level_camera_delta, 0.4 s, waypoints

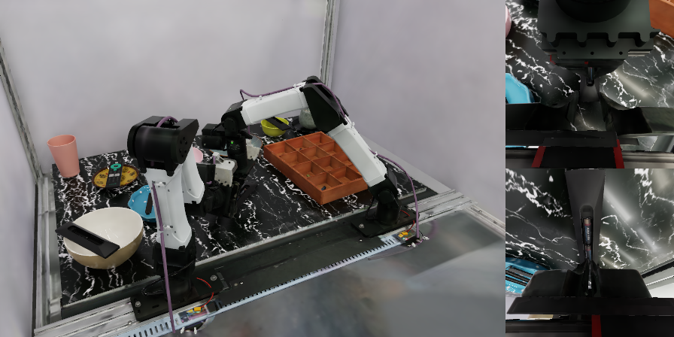R -53 668 979, 6 99 11, 91 -1 -41, 2. L -75 682 939, 37 46 81, 91 -1 -41, 43. Camera 705, 0 51 86, 100 0 0

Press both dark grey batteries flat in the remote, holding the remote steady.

R498499500500500501499 L500500500500500500487
